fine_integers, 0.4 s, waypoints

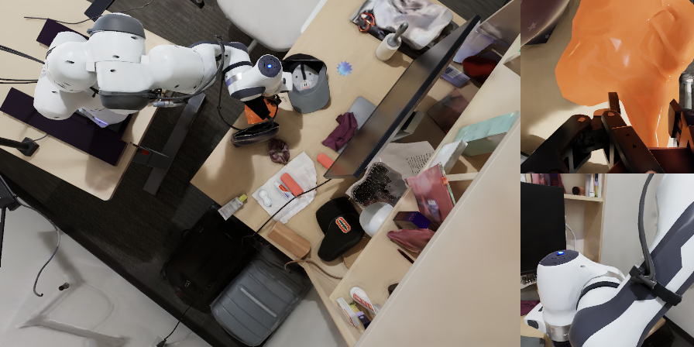R 513 290 43, -2 -1 -100, -96 28 1, 40. Camera 660 -52 1360, -3 5 -100, 90 44 0
51309,29021,4290,18756,-24959,-58,3974

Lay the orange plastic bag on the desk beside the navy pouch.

51815,29428,3614,18833,-25083,-19,6605
